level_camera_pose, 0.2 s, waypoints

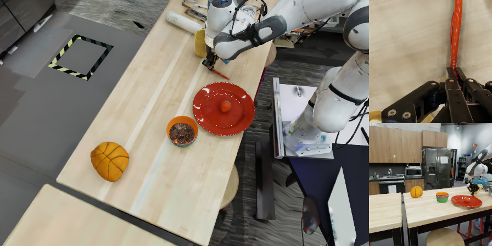R 118 886 738, 0 100 1, -62 0 -79, 7. Camera 904, 0 89 45, 100 1 0
R530722435500600501438500421007

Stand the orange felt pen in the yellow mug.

R530711435500600500438500421000
